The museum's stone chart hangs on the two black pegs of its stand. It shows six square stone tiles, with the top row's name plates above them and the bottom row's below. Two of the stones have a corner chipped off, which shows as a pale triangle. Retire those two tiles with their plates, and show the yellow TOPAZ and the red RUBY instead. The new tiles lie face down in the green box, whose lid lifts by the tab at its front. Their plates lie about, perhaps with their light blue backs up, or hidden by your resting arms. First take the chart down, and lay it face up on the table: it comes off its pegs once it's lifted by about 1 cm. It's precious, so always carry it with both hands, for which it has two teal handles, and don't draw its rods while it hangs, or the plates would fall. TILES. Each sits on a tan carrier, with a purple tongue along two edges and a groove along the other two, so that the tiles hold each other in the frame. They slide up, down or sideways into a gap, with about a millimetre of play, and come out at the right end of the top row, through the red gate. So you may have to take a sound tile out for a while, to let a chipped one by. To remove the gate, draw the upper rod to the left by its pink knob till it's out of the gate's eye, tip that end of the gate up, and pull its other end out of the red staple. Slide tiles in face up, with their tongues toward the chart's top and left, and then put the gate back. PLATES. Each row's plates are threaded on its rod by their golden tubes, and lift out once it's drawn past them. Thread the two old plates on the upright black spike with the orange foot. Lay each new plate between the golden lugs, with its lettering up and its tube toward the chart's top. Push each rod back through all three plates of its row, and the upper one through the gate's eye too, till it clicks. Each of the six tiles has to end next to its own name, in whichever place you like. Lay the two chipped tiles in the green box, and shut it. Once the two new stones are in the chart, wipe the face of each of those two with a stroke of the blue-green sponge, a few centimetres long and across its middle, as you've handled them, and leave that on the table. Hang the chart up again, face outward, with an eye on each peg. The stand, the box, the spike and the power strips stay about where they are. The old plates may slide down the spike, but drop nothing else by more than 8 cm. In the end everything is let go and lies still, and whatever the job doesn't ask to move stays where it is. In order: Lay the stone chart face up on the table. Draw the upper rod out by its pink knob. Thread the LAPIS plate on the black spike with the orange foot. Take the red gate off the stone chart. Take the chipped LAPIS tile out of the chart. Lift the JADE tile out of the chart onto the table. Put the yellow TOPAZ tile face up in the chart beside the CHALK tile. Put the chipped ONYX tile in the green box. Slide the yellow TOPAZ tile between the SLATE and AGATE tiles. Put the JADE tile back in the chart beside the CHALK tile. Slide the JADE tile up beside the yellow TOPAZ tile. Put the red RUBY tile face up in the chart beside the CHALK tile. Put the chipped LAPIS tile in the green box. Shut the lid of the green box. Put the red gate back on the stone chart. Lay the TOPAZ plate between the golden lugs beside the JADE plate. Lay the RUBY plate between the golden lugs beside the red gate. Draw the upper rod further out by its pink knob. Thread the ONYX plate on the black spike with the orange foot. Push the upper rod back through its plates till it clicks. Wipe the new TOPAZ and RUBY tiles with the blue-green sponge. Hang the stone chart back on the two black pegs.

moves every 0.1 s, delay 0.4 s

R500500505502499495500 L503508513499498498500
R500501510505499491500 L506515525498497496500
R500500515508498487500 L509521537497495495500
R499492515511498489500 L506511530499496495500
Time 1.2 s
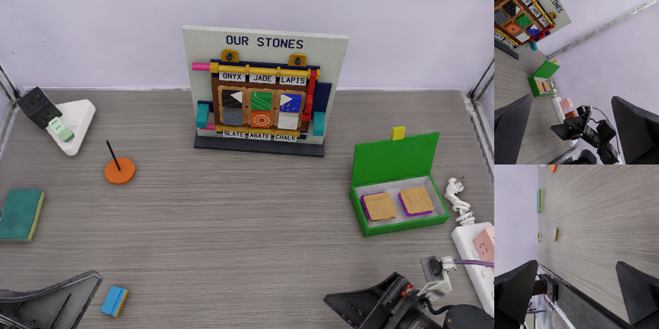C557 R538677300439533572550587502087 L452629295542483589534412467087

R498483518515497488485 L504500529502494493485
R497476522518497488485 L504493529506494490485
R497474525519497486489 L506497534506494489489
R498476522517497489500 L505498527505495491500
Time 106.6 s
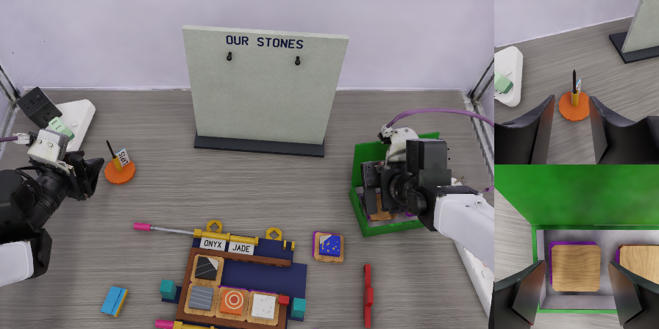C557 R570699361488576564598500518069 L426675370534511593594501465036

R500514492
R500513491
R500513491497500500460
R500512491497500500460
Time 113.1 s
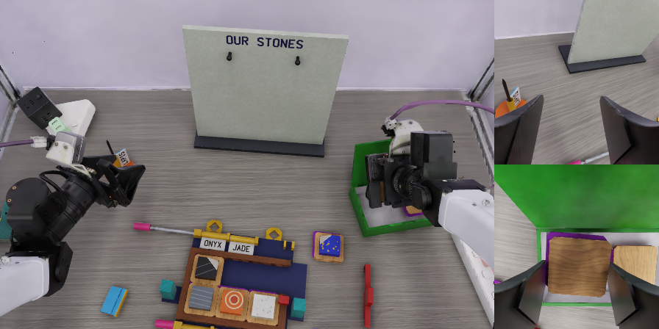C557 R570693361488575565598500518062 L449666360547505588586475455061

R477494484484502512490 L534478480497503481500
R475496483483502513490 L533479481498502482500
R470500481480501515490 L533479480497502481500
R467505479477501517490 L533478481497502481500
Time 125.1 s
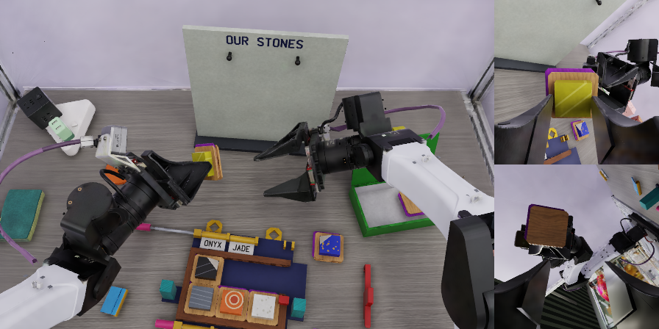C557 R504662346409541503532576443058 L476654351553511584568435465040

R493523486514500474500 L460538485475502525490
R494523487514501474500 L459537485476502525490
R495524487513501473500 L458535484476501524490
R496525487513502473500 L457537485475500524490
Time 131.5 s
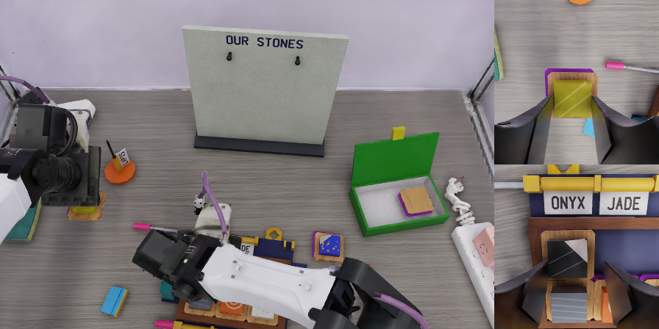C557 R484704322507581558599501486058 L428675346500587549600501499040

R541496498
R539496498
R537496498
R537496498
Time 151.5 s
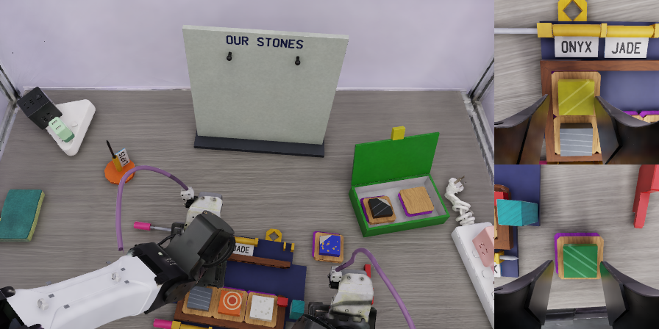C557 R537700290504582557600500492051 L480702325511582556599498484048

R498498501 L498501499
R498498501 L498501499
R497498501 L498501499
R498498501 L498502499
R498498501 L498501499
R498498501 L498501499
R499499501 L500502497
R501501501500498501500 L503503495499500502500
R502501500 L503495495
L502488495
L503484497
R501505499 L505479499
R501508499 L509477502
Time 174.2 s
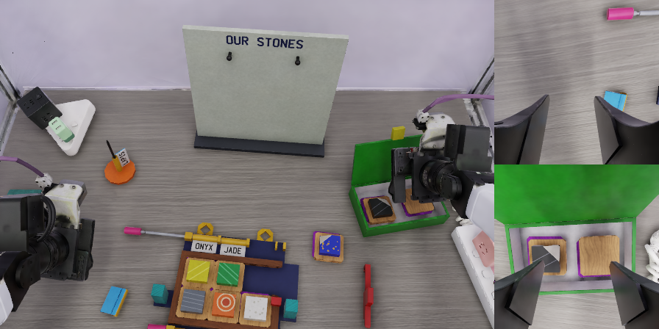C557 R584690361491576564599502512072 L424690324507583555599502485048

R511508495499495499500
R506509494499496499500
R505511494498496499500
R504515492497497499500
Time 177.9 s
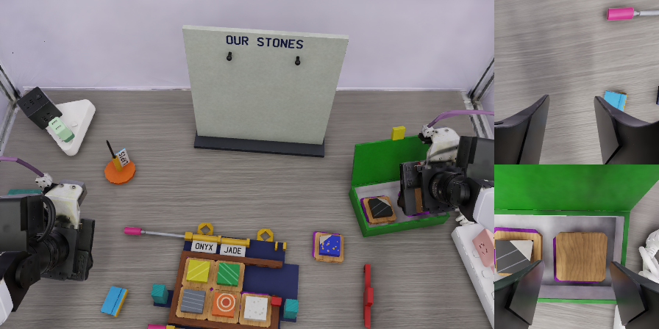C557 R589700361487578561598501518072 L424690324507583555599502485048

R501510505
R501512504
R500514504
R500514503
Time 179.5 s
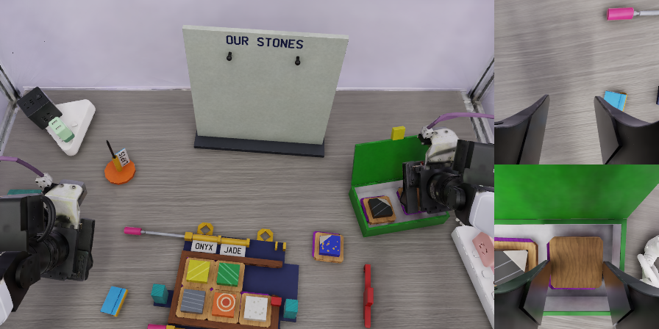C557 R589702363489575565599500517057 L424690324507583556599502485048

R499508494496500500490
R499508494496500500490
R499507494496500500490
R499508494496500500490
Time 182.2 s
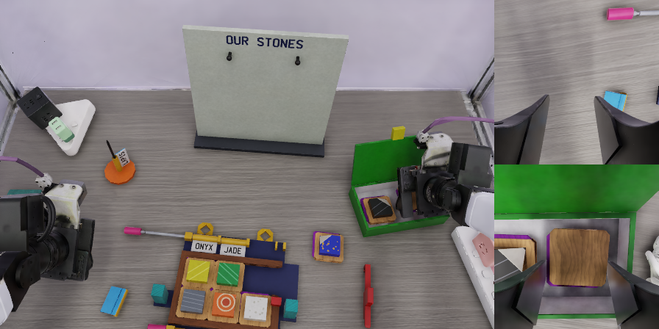C557 R589704361490577562599500517063 L424690324507583556599502485048

R500500501501500500460
hold
hold
hold
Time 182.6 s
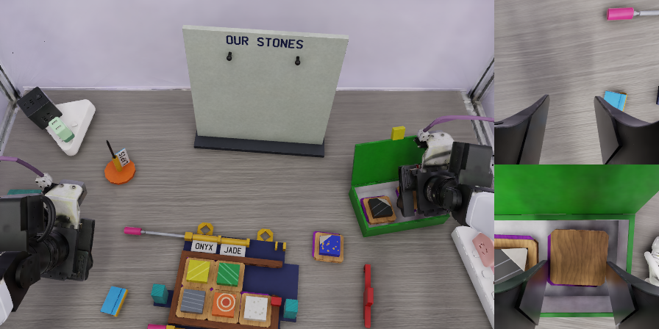C557 R588704361489577563599500517061 L424690324507583556599502485048

hold
hold
hold
hold
R501489500 L510490500506505499500
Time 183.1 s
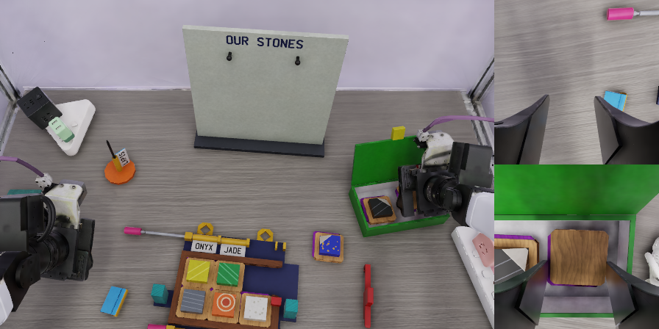C557 R588704362489577563598500517061 L424690324507583556599502485048

R501478500 L519481500512510499500
R501470499 L528475499517514498514
R500465501 L534477498518518498514
R501466504 L535485497517519498511
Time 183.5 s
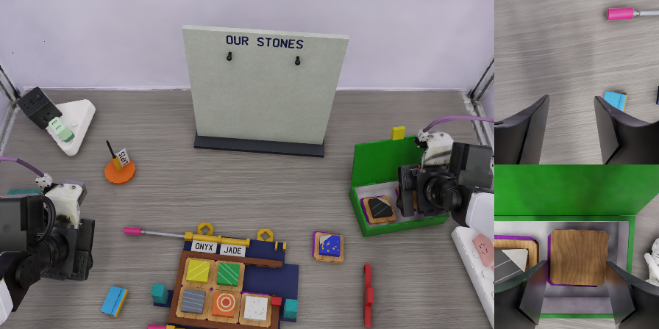C557 R588704362489577563598500517061 L424690324507583556599502485048

R501472504 L535488499517519498500
R493474498495500503490 L535488500518519498500
R485473494491500507490 L535485501520519498500
R473469491486501511490 L534484502520519498500
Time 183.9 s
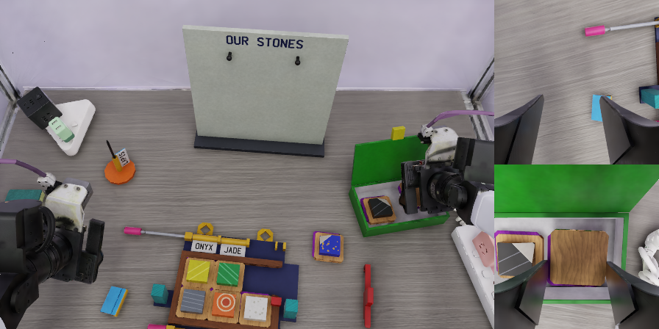C557 R588697361489576564598499518061 L432680324517570569596505472061

R463467488483502515490 L534484502520518499500
R465476486484501514490 L525489503515514499500
R460483481481501516490 L526489503516514499500
R459489476477502517490 L527488503517515499500
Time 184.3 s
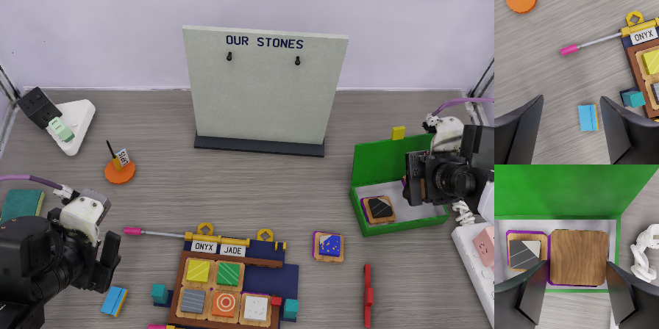C557 R587690361487578561599503517061 L442675323530557576590509457061

R466493480480502514490 L523492502514513499500
R461493481478501516490 L527489501516515499500
R458496478475501517490 L527486502517515499500
R466499481478502514490 L523490501514513499500
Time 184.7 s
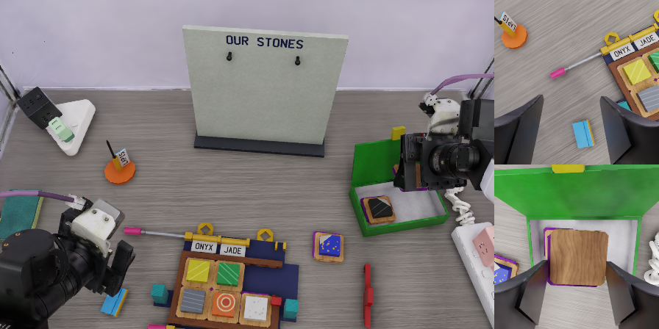C557 R577679359477582552597518515061 L450670323542544579583517447061

R462496480477502516490 L526488500516514499500
R458493476475502517490 L528485500518515498500
R466494481479501514490 L524490499515513499500
R461493480478501516490 L526487499517514499500
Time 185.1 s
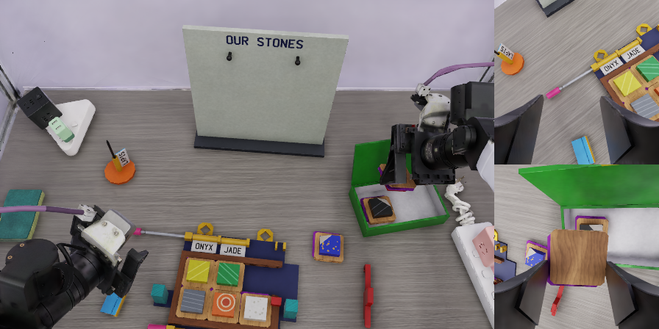C557 R569676358468585542595530512061 L456666323551534579577522440061

R458492476475501517490 L527485500518515499500
R452488476472502520490 L533485499520517499500
R447486476471501521490 L536484498522519499500
R446486472469501522490 L536483497523519498500
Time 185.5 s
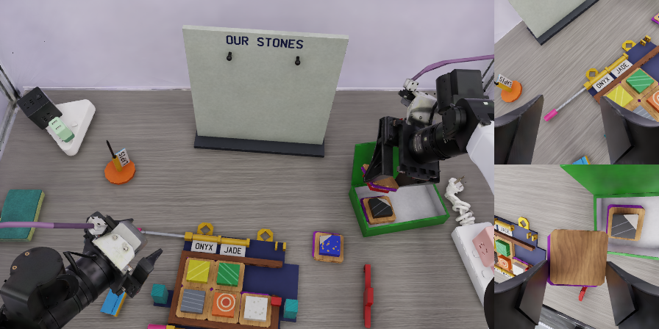C557 R560673354458586531591542507061 L462662323560523576570530436061

R447484471468502522490 L535481496524519498500
R447482472468502522490 L534479495525519497500
R447481472468502522490 L534475494526520497500
R447480473468502522490 L534476493526520497500
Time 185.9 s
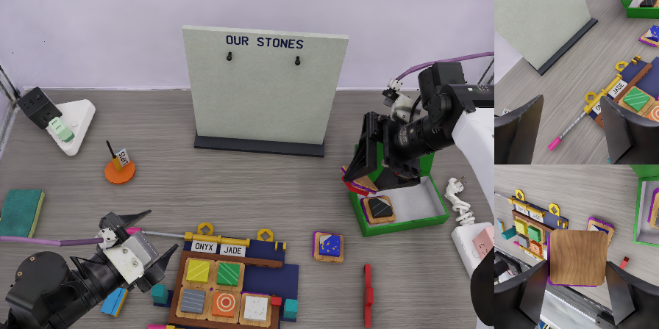C557 R548669351445582516583556499061 L471658323572510569560540431061

R447479474468502522490 L534478492526520497500
R448479476468502522490 L533479491526519497500
R449478477468502522490 L531479491526518497500
R449478479468502522490 L521478492521513496500
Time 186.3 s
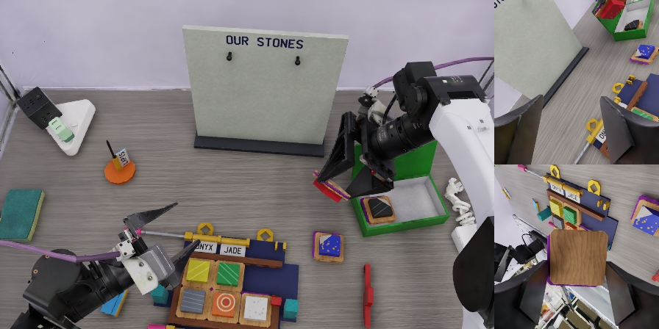C557 R534664346431572500571569485061 L481654324583498556549552430061

R449479479467502522490 L513478494516508496500
R449482480467502522490 L506481495512504497500
R451487482467502522490 L504487496508503498500
R464490488474502517490 L503492497505502499500
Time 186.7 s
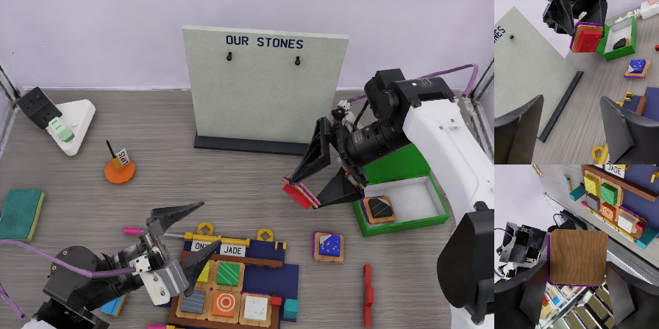C557 R520659340419557487558576470061 L489653322591490541538563432061

R470491492478502515490 L502494498504502499500
R474489495481502515490 L502496499
R481489495485501512490 L505500504
R486486495489500509490 L509504509
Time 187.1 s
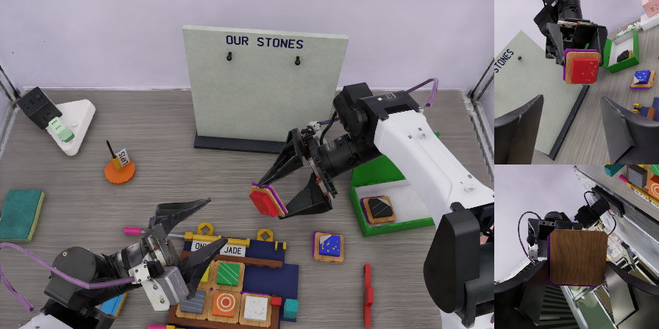C557 R506658334411539477545574451061 L490649321592484537537567436061

R492481497494499507490 L511506511
R496482497495499506490 L509505511
R497485495495498505490 L507503509
R498486494495498504490 L503501507
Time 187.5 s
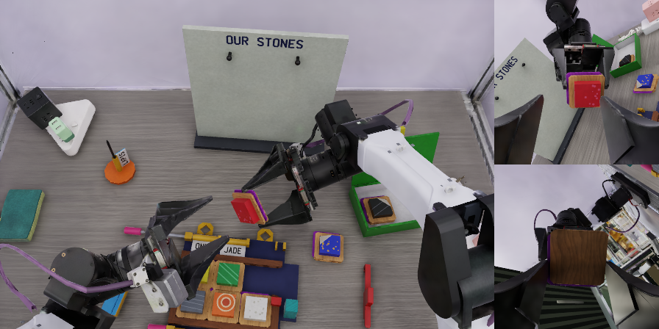C557 R501659334407529476538572441061 L492649322592483534536569437061

R498487494495498503490 L503502507
R498490495496499502490 L503503507
R498492497 L504504509
R499494499 L505504509498497500500
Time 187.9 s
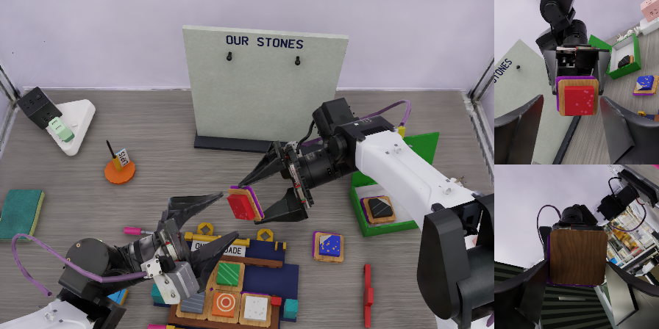C557 R500658334407525475535572440061 L495650324593483533535569437061

R500497500 L502503508499497500500
L500502506499497499500
L498503506498497500500
L497503505498497500500
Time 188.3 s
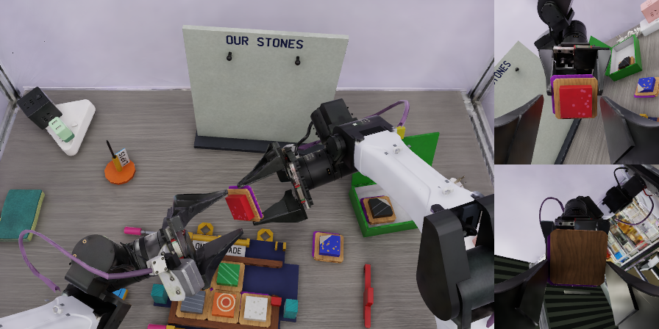C557 R500655333406523473535570438061 L497650325593483532535569437061

L497502505498497500500
L497502505498497500500
L497502504498497500500
L498503503
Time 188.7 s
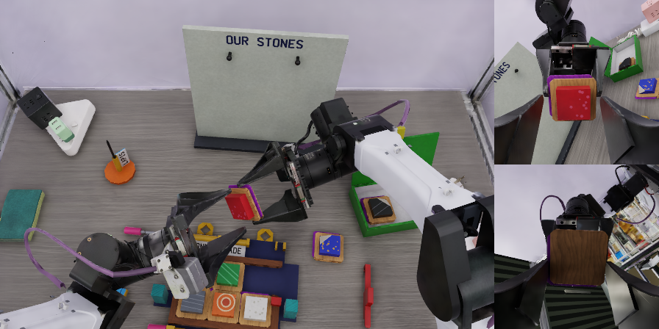C557 R500655333406523473535570438061 L498650326593482532535570437061

L498503502
L499503501
L500503500
L500503499
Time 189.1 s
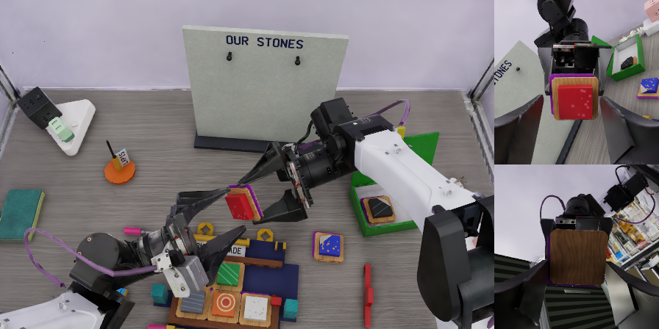C557 R500655333406523473535570438061 L497650327592482534536569438061

L500502499
hold
hold
hold
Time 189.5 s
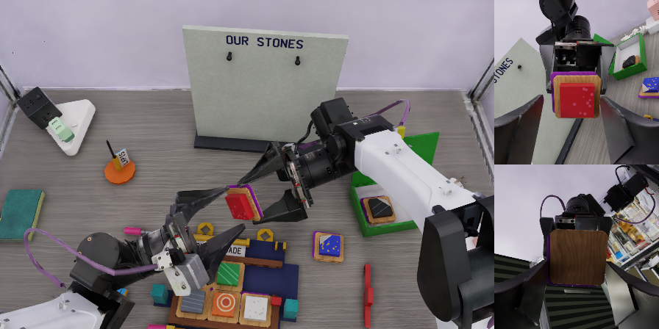C557 R500655333406523473535570438061 L497650327592482535537569438061

hold
hold
L502501500
L504503502499499500500
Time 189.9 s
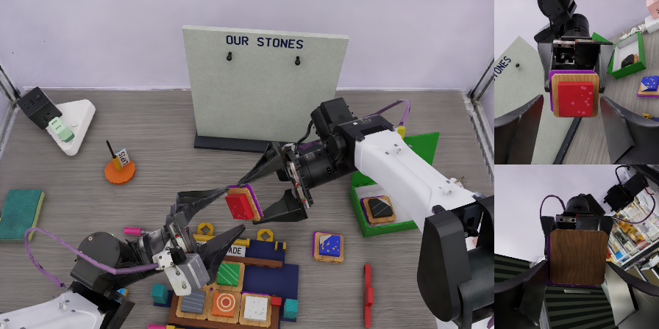C557 R500655333406523473535571438061 L497651327592483535537568437061

L504503502
L504503502
L503503502
L503503503
L503503502
L502501502
L501498501
L500497500501500500460
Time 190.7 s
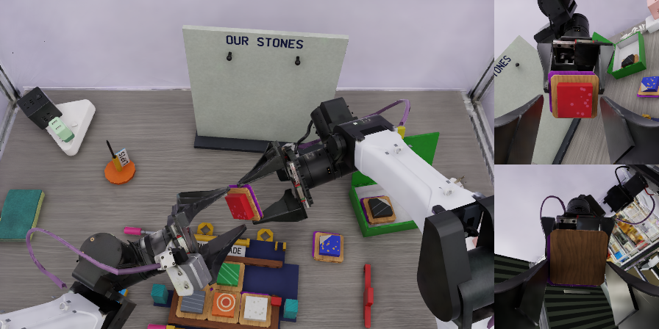C557 R500655333406523473535571438061 L498651327592483536537568437061

L500498500501500500460
L500499500501500500460
L500499500501500500462
L500499500501500500461
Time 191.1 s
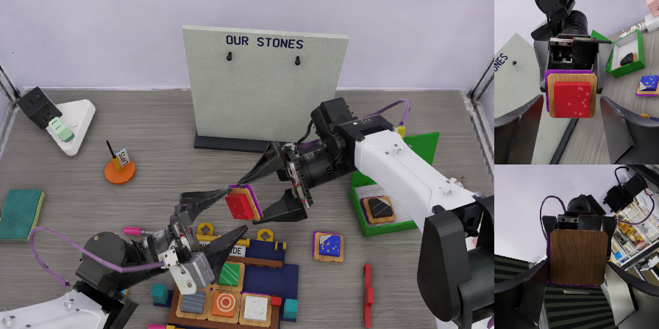C557 R500655333406523474535571438061 L498652328592484536537568436051

L500499500501500500461
hold
hold
hold
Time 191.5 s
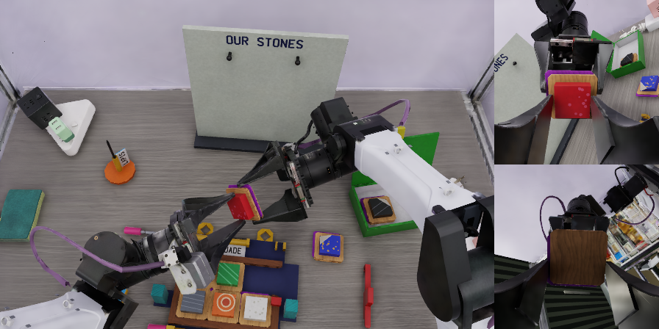C557 R500655333406523474535571438061 L498652328592484536537568436040

hold
hold
hold
R500500500500500500518
R500500500500500500518
R500500500500500500517
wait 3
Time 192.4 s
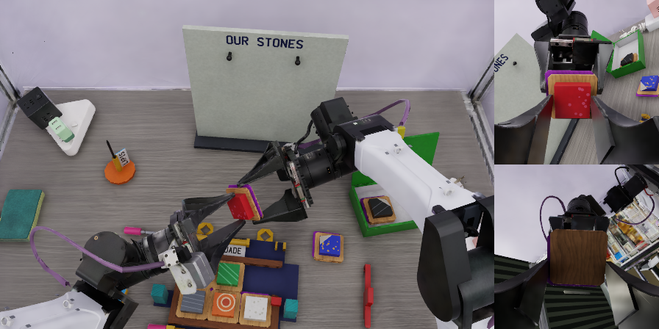C557 R500655333406523474535571438076 L498652328592484536537568437040

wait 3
R510498503
R521496506
R527494507
R530500508
R525511504494499499500
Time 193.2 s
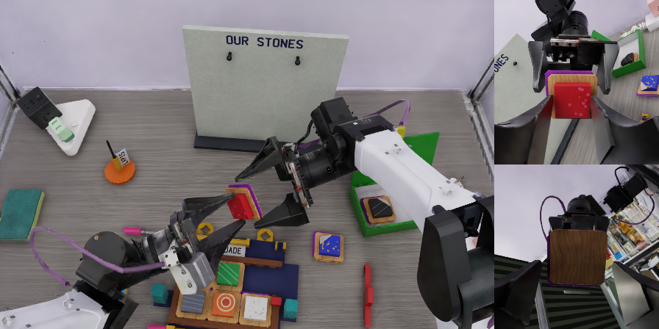C557 R500654333406523474535571439078 L498652328592484536537568437040

R519515500492498499500 L500502498
R516522498497498493500 L500502499
R514526497503498487500 L500502499
R515532499509499482477 L500502499
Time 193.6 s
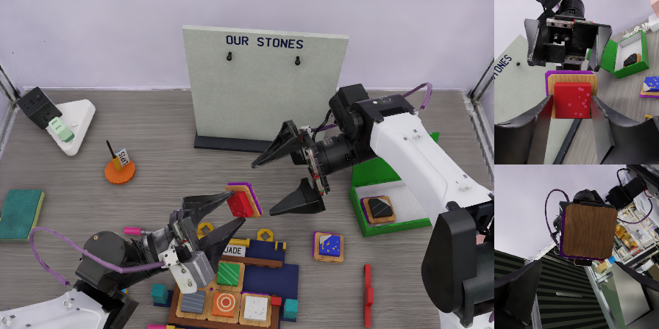C557 R508649337406524477533575443078 L498651328591483537538568438040

R516535499512500478477 L500502499
R518534499515501477483 L500502499
R519532500517501477500 L500502499
R518532501517501477500 L499502499
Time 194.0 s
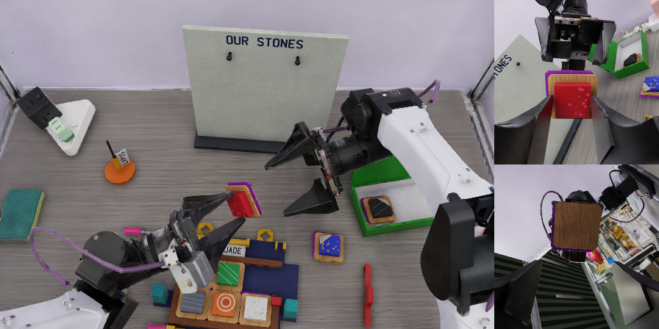C557 R512653336408531476539573444072 L498651328591483537538568438040

R518535503516502476500 L500502499
R519539504515503475500 L499502499
R520539505515503475500
R520537506516503475500
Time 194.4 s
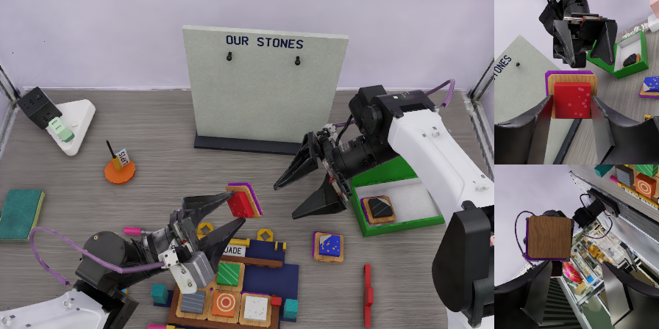C557 R516659336416551483553573457055 L498651328592483537538569438040

R520536506517503476500
R519536505517502476500
R517536505517502476500
R517535506517502476500
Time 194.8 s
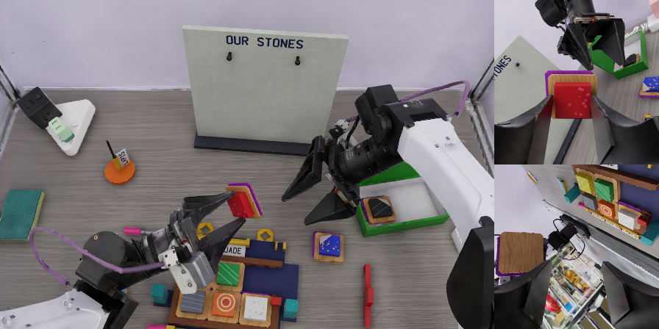C557 R522667336428570495567566466055 L498651328592483536538569438040

R517535507518502475500
R518535508518502475500
R519533509519502475500
R520533510519503476500
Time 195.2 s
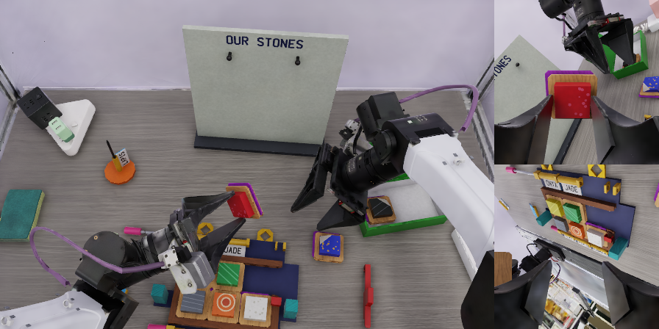C557 R528675335446584509580554476055 L498651328592483537537568437040

R521532511520503476500
R521531512520503475500
R521530513521502475500
R521528513521502475500
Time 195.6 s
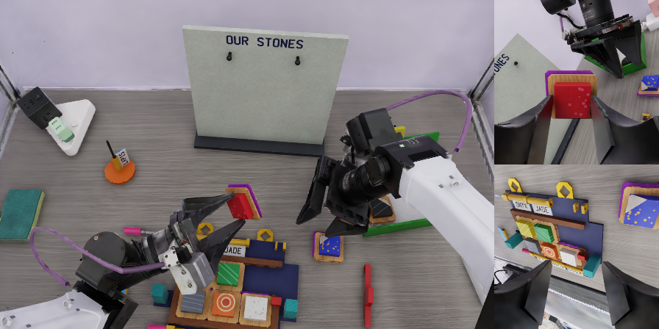C557 R531681335462590521589541482055 L498652328592484537537568437040

R522528513521502475500
R518520513517502481500
R517517514517502482500
R516514514516502483500
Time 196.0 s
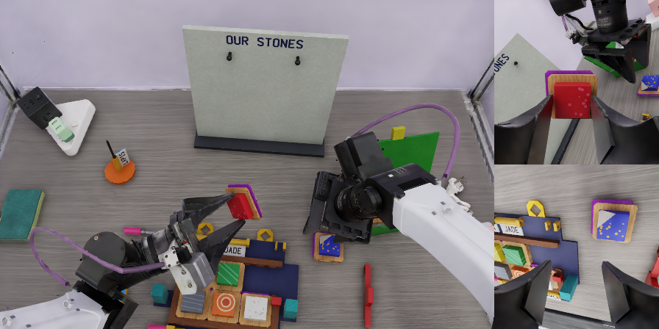C557 R536690334483591537596523486055 L498652328592484537537568437040

R515515511515501483500
R512512509511501486500
R510511509509501489500
R509511508507501492500
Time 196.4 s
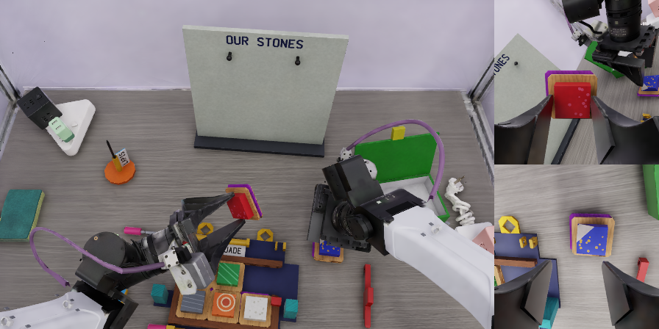C557 R540694336495588548598513487055 L498652328592484537537568437040

R508514505505501493500
R506517502503500493500
R505517503503500493500
R505516502502500494500
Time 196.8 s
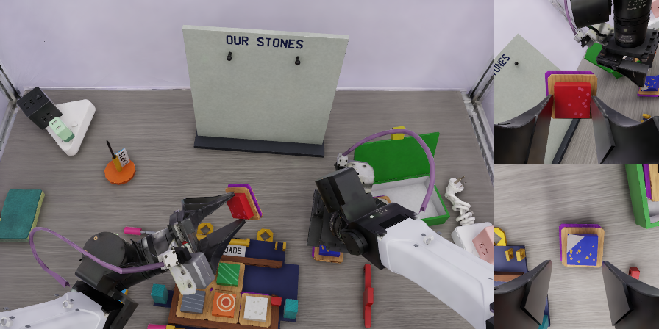C557 R541696337501584555599506488055 L498652328592484537537568437040

R505516501501500494500
R506515500500500494500
R506515500500500493500
R506515499500500493500
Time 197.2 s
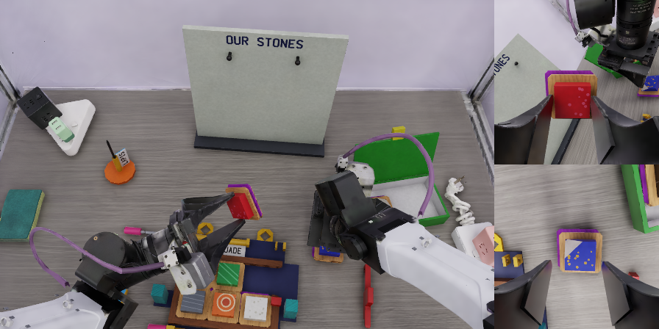C557 R542697338502582557599506488055 L498652328592484537537568437040

R507515499499500493500
R506515498499500494500
R504511499499500496500
R502505500
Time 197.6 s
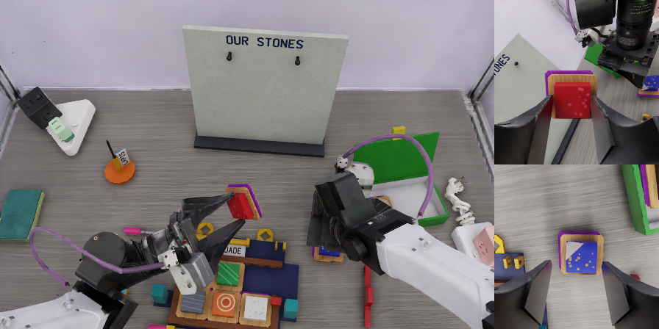C557 R542697338503582558599506487055 L498652328592484537537568437040

hold
R499498501
hold
hold
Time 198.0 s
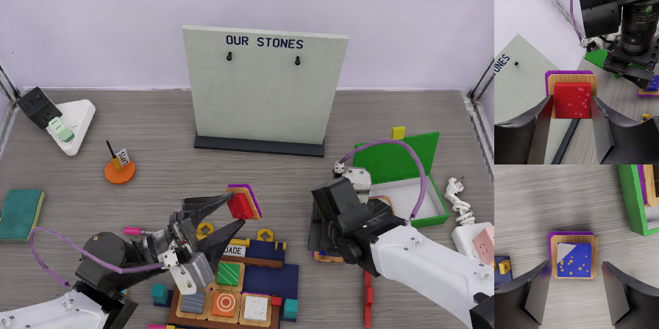C557 R543701338507582557599500488055 L498652328592484537537568437040

hold
R499502500
R498505500
R498507500
R498510499
R499513498
R499513499
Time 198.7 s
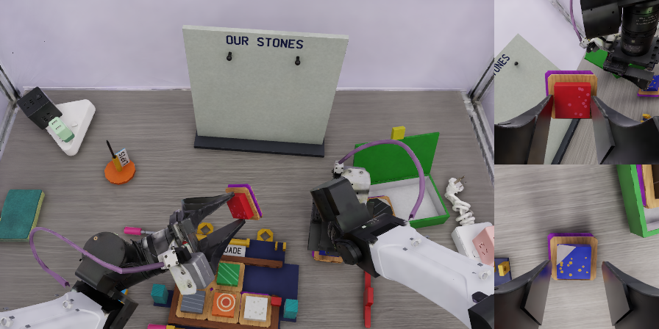C557 R543701338507582557599500488055 L498652328592484537537568437040

R499509500
R499505500
R499503500
R499502499
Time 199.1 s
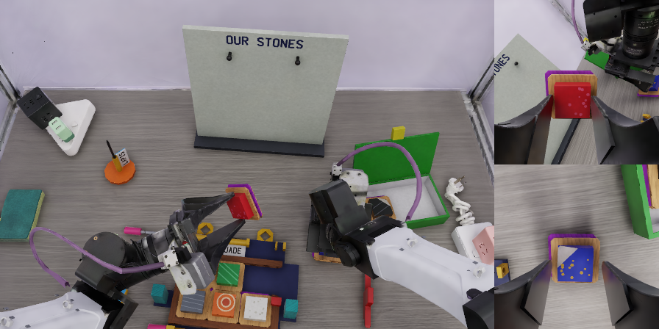C557 R543704338507582557599500488055 L498652328592484537537568437040

R500503499
R500503499
R500502499
R500502499
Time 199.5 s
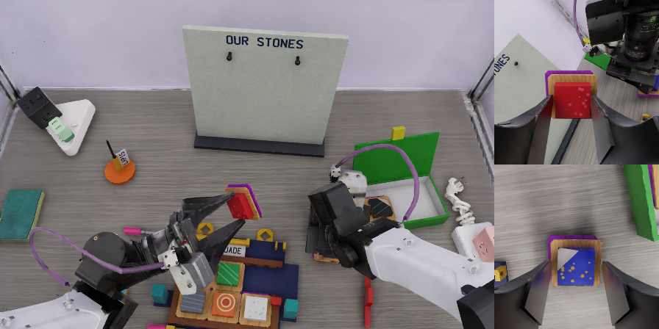C557 R542704338506582557599500488055 L498652328592484537537568437040

R500501499499501500460
R500501499499501500460
R500501499499501500460
R500501499499501500461
